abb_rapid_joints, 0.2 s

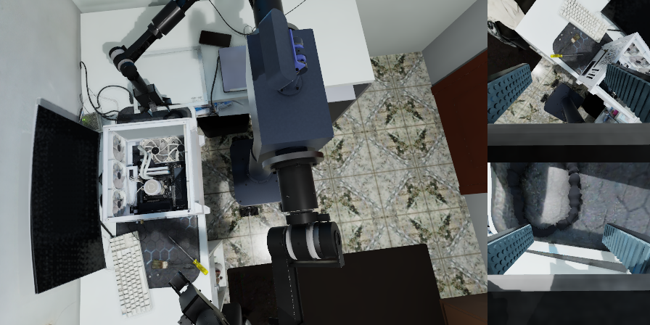R joints -19 70 -50 85 73 -70, 501 -239 56, -3 7 -100, 98 18 -1, 83. L joints -56 2 -105 76 -126 118, 303 492 541, 30 -2 -95, 60 -77 21, 84. Camera 152 318 1271, -2 -21 -98, -99 12 0
T_ROB_R: MoveAbsJ [-18.9,69.6,-50.0,84.7,73.0,-70.4], vmax, fine, tool0;
T_ROB_R: g_MoveTo 82.8;
T_ROB_L: MoveAbsJ [-56.3,2.2,-104.8,75.7,-126.4,118.4], vmax, fine, tool0;
T_ROB_L: g_MoveTo 84.4;

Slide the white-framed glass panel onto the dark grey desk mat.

T_ROB_R: MoveAbsJ [-13.5,58.9,-61.7,81.6,79.9,-65.2], vmax, fine, tool0;
T_ROB_R: g_MoveTo 84.4;
